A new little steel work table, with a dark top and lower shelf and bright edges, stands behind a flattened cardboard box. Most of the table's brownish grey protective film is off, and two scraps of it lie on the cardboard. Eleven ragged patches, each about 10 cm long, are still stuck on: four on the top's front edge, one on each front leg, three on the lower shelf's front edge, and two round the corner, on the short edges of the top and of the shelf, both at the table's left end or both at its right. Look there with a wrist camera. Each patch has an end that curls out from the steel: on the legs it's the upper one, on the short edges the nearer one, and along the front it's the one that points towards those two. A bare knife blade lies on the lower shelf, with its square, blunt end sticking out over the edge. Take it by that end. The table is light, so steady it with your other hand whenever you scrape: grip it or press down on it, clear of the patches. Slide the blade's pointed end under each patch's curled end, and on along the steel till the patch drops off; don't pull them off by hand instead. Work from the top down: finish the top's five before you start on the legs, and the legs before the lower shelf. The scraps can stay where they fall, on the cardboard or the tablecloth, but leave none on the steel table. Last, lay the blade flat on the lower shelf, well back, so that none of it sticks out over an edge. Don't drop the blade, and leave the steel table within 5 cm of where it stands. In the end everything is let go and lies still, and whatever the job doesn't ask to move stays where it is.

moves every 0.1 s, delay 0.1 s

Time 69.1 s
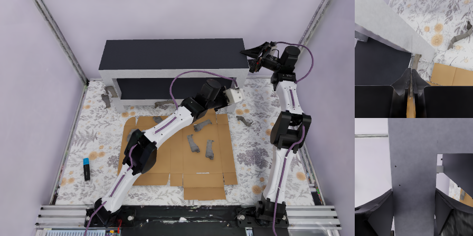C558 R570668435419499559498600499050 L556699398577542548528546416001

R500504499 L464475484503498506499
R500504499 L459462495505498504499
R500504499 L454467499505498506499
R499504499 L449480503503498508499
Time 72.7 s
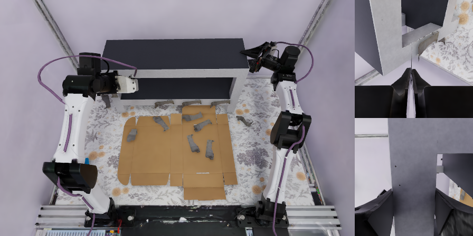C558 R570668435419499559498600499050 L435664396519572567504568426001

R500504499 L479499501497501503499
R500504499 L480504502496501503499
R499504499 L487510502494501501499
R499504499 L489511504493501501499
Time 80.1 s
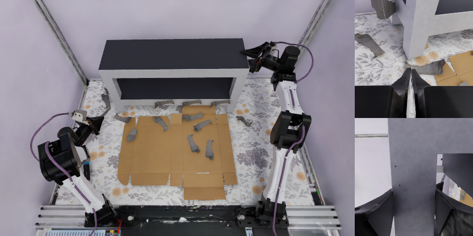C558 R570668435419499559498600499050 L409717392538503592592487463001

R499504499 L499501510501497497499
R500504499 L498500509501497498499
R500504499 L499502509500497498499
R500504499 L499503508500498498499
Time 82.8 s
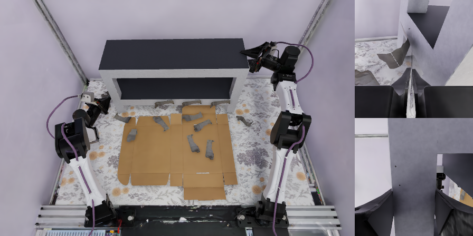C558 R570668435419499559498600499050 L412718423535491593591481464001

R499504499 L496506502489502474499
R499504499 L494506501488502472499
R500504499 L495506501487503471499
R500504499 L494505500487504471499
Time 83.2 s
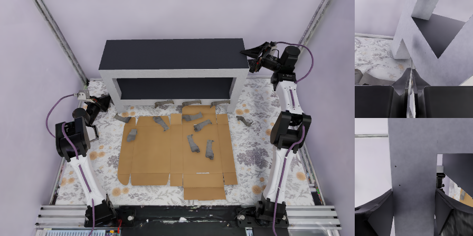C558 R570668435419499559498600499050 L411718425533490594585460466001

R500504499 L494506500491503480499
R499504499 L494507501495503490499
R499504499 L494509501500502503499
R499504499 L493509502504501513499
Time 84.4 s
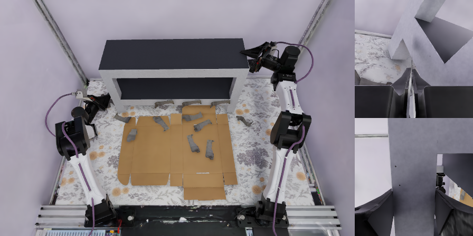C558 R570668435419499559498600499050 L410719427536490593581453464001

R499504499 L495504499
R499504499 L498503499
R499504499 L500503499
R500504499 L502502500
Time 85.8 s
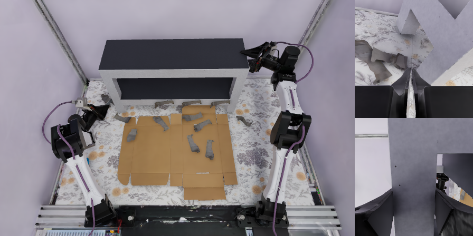C558 R570668435419499559498600499050 L407728416539498592586464464001

R500504499 L499468458518507532499
R500504499 L500474457517507532499
R500504499 L499478457516507531499
R499504499 L499480457516507531499
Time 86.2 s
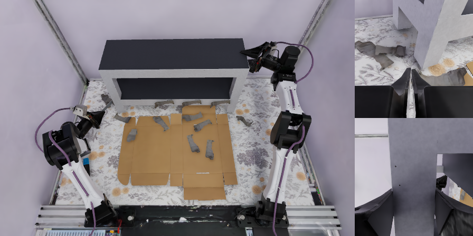C558 R570668435419499559498600499050 L406723403544499590589490456001

R500504499 L507482461514507527499
R499504499 L516483466513507524499
R500504499 L530485482510513517499
R499504499 L539488496508518511499
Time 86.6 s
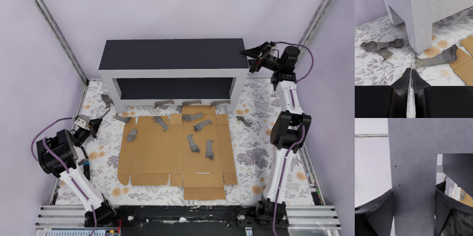C558 R570668435419499559498600499050 L407721391549501587586514451001

R500504499 L545490507506522507499
R499504499 L550493512504525504499
R500504499 L550496514502525502499
R499504499 L548502513499525500499
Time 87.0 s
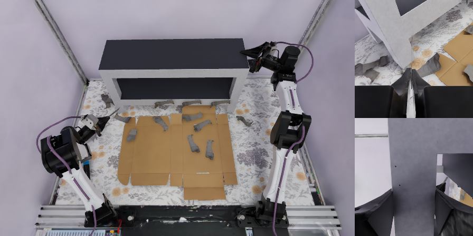C558 R570668435419499559498600499050 L419718392565499576574524437001

R500504499 L548506512497524499499
R499504499 L545505511497523499499
R500504499 L534504507496517499499
R499504499 L529504506495514498499
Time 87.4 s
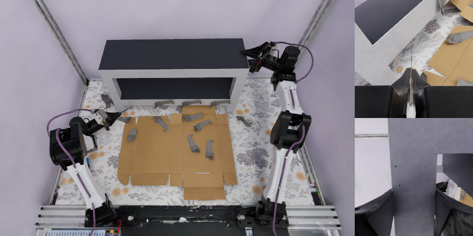C558 R570668435419499559498600499050 L432718397580499560557528423001

R500504499 L525503505495512498499
R500504499 L524503507495511498499
R500504499 L522504505494510498499
R499504499 L518504505494508498499
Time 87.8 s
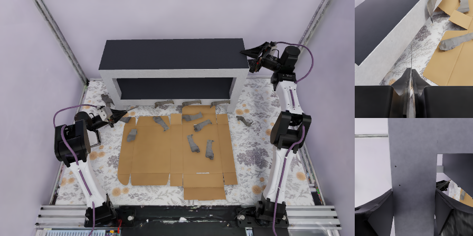C558 R570668435419499559498600499050 L439719399586500550548528417001

R499504499 L513504506494507498499
R499504499 L512504506495506498499
R500504499 L512504506494506498499
R500504499 L513503505494506498499
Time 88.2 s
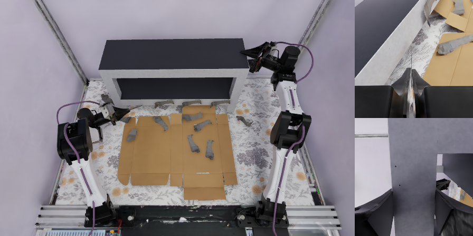C558 R570668435419499559498600499050 L441719401589500545544528414001

R500504499 L513502506495506498499
R499504499 L510503504495504498499
R499504499 L508504502495503498499
R499504499 L506503500495502498499
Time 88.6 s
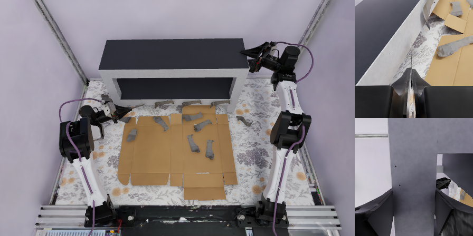C558 R570668435419499559498600499050 L443719403591500542540527413001

R500504499 L506501500496502498499
R500504499 L506501500496501498499
R500504499 L506501501497501499499
R499504499 L505500501
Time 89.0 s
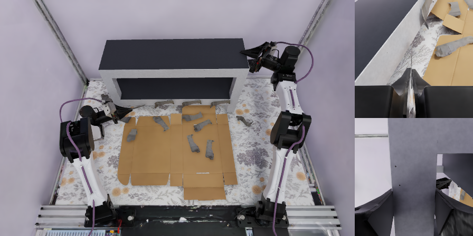C558 R570668435419499559498600499050 L444720403591500541540524412001

R499504499 L503500501
R499504499
R500504499
R500504499
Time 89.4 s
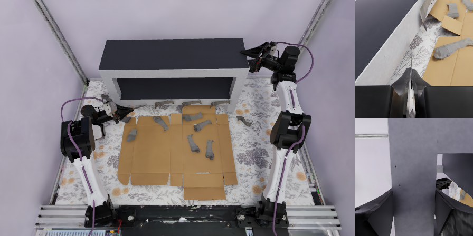C558 R570668435419499559498600499050 L445720403592500540539523411001

R500504499
R499504499
R500504499
R500504499
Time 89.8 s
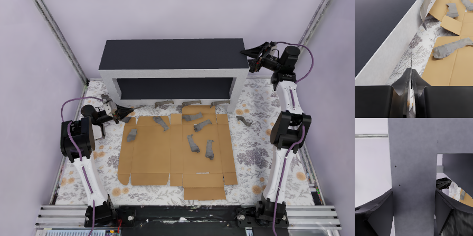C558 R570668435419499559498600499050 L445720403592500540539522411001

R500504499
R499504499
R499505499
R499504499 L509498505
R500504499 L518498511
R500504499 L532497511501500499499
R500504499 L542496511
R499504499 L545497506
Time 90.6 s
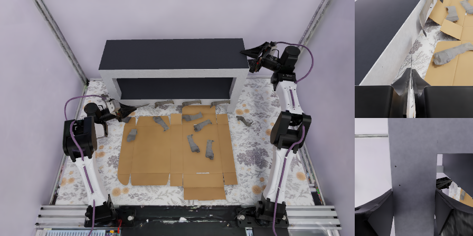C558 R570668435419499559498600499050 L451719404592500538537523410001

R499504499 L544497505500497499499
R499504499 L527497504499496499499
R500504499 L522496503501495500499
R500504499 L518495502502494501499
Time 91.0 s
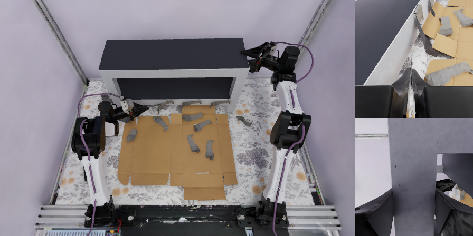C558 R570668435419499559498600499050 L465719405594500535534522409001

R500504499 L518494500505495502499
R499504499 L516490501508495503499
R499504499 L514488500512495504499
R499504499 L510488498515496506499
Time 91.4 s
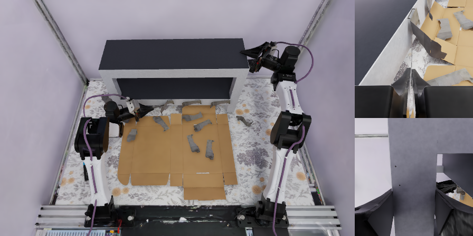C558 R570668435419499559498600499050 L470720404593501536535524409001

R500504499 L509488497521496508499
R500504499 L510487496525497510499
R500504499 L510487494529498512499
R499504499 L509487493530499513499
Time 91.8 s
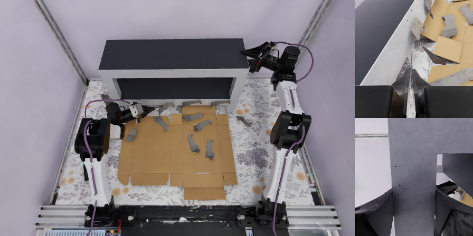C558 R570668435419499559498600499050 L472720403592502539535539415001

R499504499 L504487494531499513499
R499504499 L502487494531498513499
R500504499 L503490494520498509499
R500504499 L505491493510499504499
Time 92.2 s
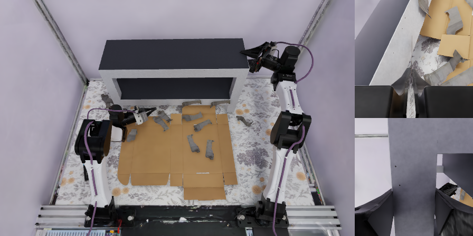C558 R570668435419499559498600499050 L474719402592502539529562427001

R500504499 L505490495498499498499
R500504499 L504492495488499493499
R499504499 L503493496488499494499
R499504499 L503493496491499495499
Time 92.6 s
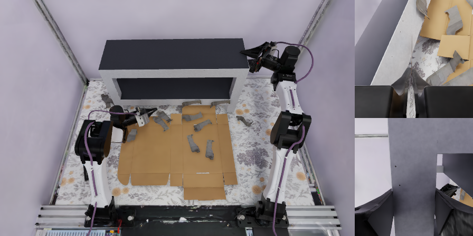C558 R570668435419499559498600499050 L475719401592503539529562427001

R499504499 L503492497495499497499
R500504499 L502491498498499498499
R500504499 L502491498
R500504499 L502490498
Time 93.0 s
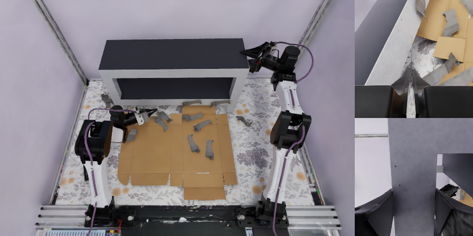C558 R570668435419499559498600499050 L475719401592503539531557424001

R499504499 L502491498
R499504499 L501494498
R499504499 L500499498
R500504499 L499503498
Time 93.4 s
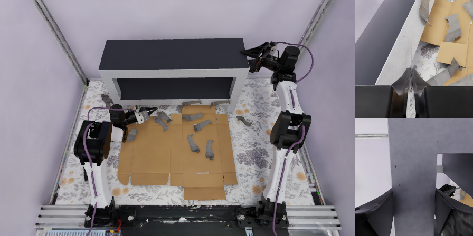C558 R570668435419499559498600499050 L476716401592502540532557424001

R500504499 L500504498
R500504499 L500502499
R499504499
R499504499
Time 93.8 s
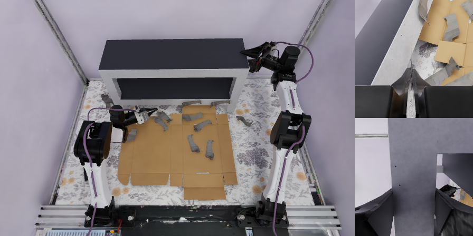C558 R570668435419499559498600499050 L476717400592502540532556424001

R499504499
R500504499 L503502502494500496499
R500504499 L505504503487500493499
R500504499 L508507505480500490499
R499504499 L509510507476500489499
R499504499 L512511511476500489499
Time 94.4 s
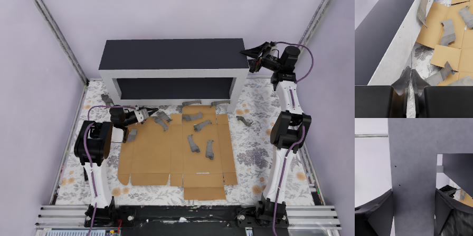C558 R570668435419499559498600499050 L477716400592501540535546418001

R499504499 L514512513476499489499
R500504499 L521511515482499491499
R500504499 L528509517488499494499
R500504499 L536507514493499496499
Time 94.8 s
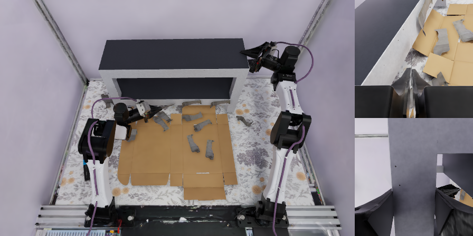C558 R570668435419499559498600499050 L482718402592500539538527411001

R499504499 L541504511496499497499
R499504499 L542504508496499497499
R499504499 L540506508497498497499
R500504499 L527508509497497498499
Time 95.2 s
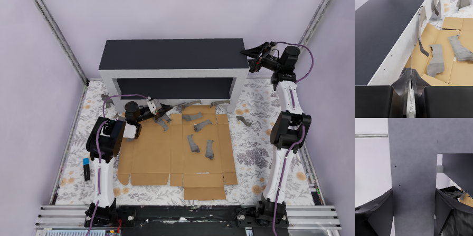C558 R570668435419499559498600499050 L495716403593498537537524410001

R500504499 L519508509498497499499
R500504499 L514506509501497501499
R500504499 L514504508503497502499
R500504499 L513505507505497503499
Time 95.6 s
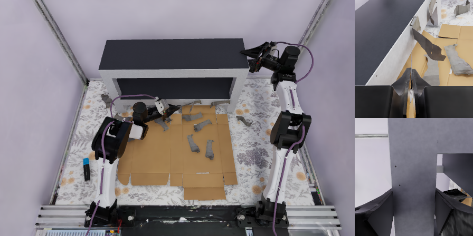C558 R570668435419499559498600499050 L502716403592497538538523410001

R499504499 L514506504510498505499
R499504499 L512505503515498508499
R499504499 L510504500520499510499
R500504499 L509504498523499512499
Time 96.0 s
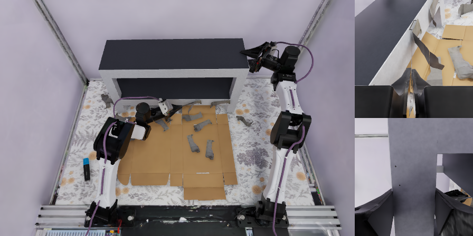C558 R570668435419499559498600499050 L506716403592497540539531413001

R500504499 L506504497525499514499
R500504499 L501501498527498514499
R499504499 L500497499529498514499
R499504499 L501492499530498514499
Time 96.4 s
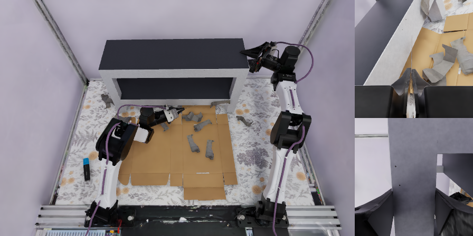C558 R570668435419499559498600499050 L508719401592500539534551421001

R499504499 L503490499520499509499
R500504499 L503490500509499503499
R500504499 L503492500496499497499
R500504499 L503495501487499493499
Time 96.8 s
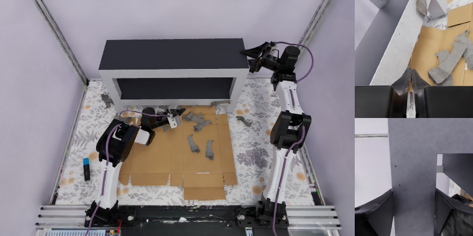C558 R570668435419499559498600499050 L509718399592500539530565430001

R499504499 L502496501488499494499
R500504499 L502495501492500495499
R500504499 L502494502496500497499
R500504499 L502494502
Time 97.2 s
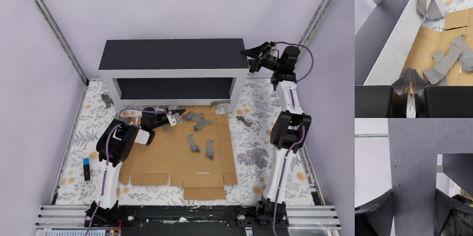C558 R570668435419499559498600499050 L510719399592500540533556424001

R499504499 L502493502
R499504499 L501493502
R499504499 L502493502
R500504499 L501493503
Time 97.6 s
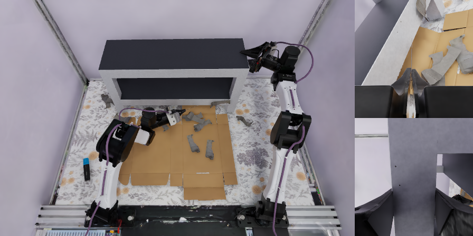C558 R570668435419499559498600499050 L510719399592500540533554423001

R500504499 L501493503
R500504499 L501493503
R499504499 L501495502
R499504499 L500497501
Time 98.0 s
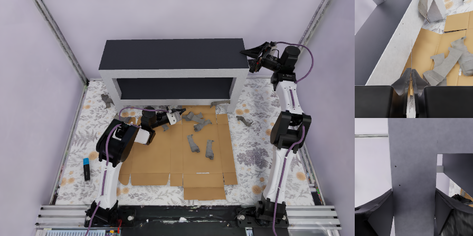C558 R570668435419499559498600499050 L510718399592500540533555423001

R499504499
R500504499
R500504499
R500504499 L503503501493500497499
R499504499 L507505503486500493499
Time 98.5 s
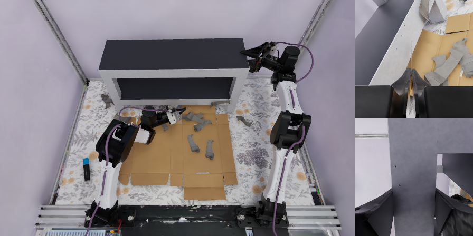C558 R570668435419499559498600499050 L510717400592499540534555423001

R499504499 L510508504480501490499
R500504499 L512513505476501489499
R500504499 L515522505474501489499
R500504499 L517531506473501490499
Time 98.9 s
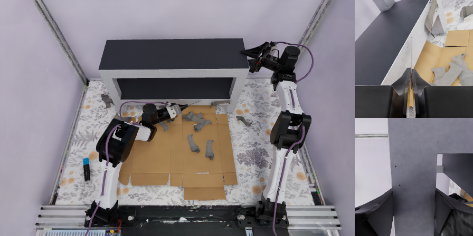C558 R570668435419499559498600499050 L513712402592495539538542417001

R499504499 L524533507478501492499
R499504499 L529530508485500494499
R499504499 L535525507490499495499
R500504499 L538522506492498495499
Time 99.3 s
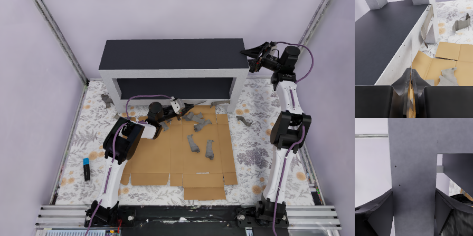C558 R570668435419499559498600499050 L521715403593493537538525411001

R500504499 L539522505493497495499
R500504499 L538522505494497496499
R499504499 L525525505494497498499
R499504499 L516525504496496500499
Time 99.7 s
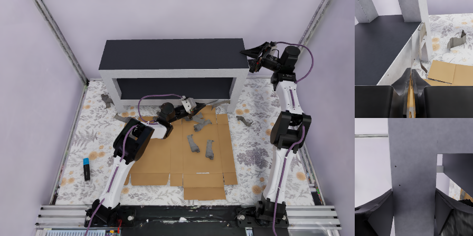C558 R570668435419499559498600499050 L535713403592487536538521410001

R499504499 L510526504497496501499
R500504499 L511525503500497502499
R500504499 L511525503502497503499
R500504499 L510526501506496506499
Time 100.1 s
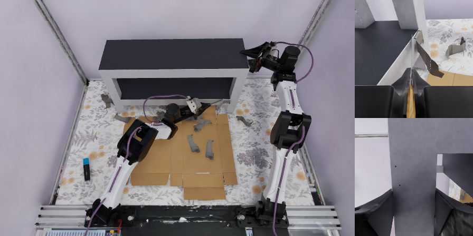C558 R570668435419499559498600499050 L540713403592486537540521411001

R499504499 L508526500511495508499
R499504499 L506525498517495511499
R499504499 L504525497521495513499
R500504499 L504524496523494515499
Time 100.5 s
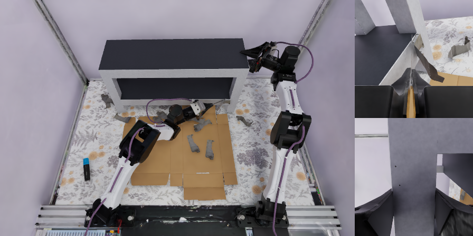C558 R570668435419499559498600499050 L542713403591485538540532414001

R500504499 L503524494524493516499
R500504499 L501525494524493517499
R499504499 L500524493525493517499
R500504499 L501524493514496512499
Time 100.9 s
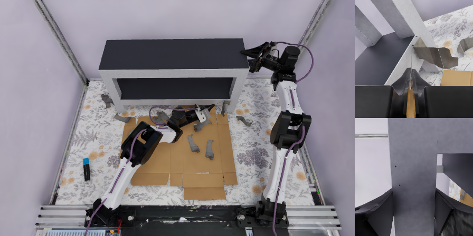C558 R570668435419499559498600499050 L544713401591485538540555427001

R499504499 L501524494503498507499
R500504499 L502524494490500502499
R499504499 L503525494481502498499
R500504499 L502525494482502498499
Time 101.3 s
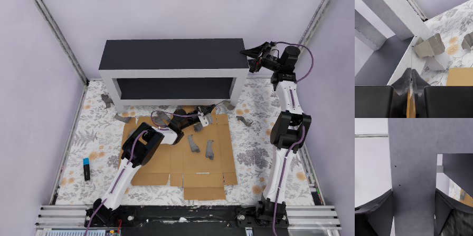C558 R570668435419499559498600499050 L545713401591484539540562432001

R500504499 L502526494485502499499
R500504499 L502526494489502502499
R499504499 L502526494491502503499
R499504499 L502526494492502503499
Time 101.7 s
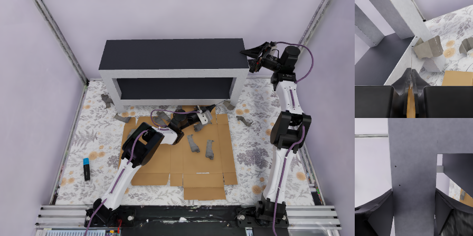C558 R570668435419499559498600499050 L545713401590484541543555428001

R499504499 L502526494492502504499
R500504499 L502525495493502504499
R500504499 L502525495494502504499
R500504499 L502524495494502504499
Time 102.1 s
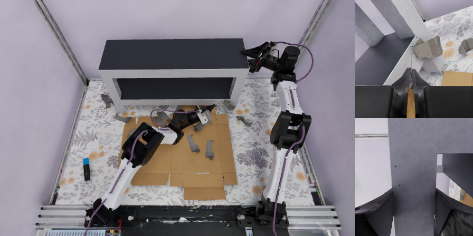C558 R570668435419499559498600499050 L545713401590483541543553427001

R499504499 L502524495494502504499
R499504499 L501524495495502504499
R499504499 L501522495495502504499
R500504499 L501521495496502504499
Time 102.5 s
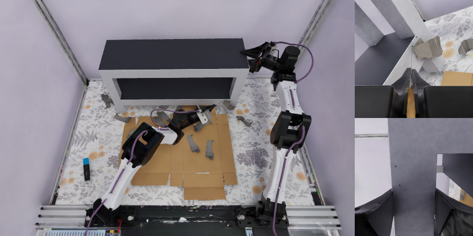C558 R570668435419499559498600499050 L545713401590483541543553427001

R500504499 L501521495496502504499
R500504499 L501520495496502504499
R499504499 L501520496496502504499
R499504499 L502519496496502504499
R499504499 L502518496496502503499
R500504499 L502517496496502504499
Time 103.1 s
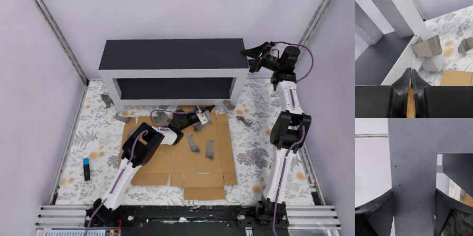C558 R570668435419499559498600499050 L544713401590483541544553427001

R500504499 L502517496496502504499
R500504499 L502517497496502504499
R499504499 L502516497496502504499
R499504499 L502516497496502504499
R499504499 L503516497496502504499
R500504499 L502516497496502504499
R500504499 L502516497496502504499
R500504499 L502516497496502504499
R499504499 L502515497496501504499
R499504499 L502515497496501503499
R500504499 L502515497496501503499
R500504499 L502515497496501503499
R500504499 L502515498496501503499
R499504499 L502515498496501503499
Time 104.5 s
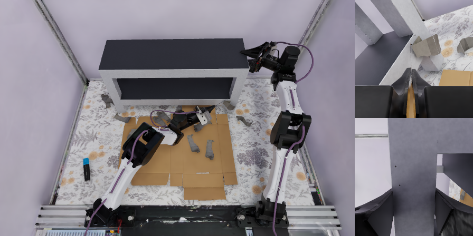C558 R570668435419499559498600499050 L545714400590483541543553427002

R499504499 L502515498496501503499
R499504499 L501515499496501503499
R500504499 L500515501496499503499
R500504499 L495515507495496503499
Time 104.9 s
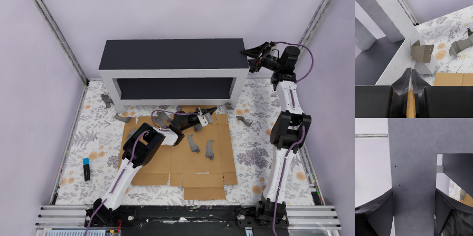C558 R570668435419499559498600499050 L548717395593487534536552422001

R500504499 L487491520502491498499
R499504499 L489437529516491488499
R499504499 L493419530520491485499
R499504499 L500500500500500500499
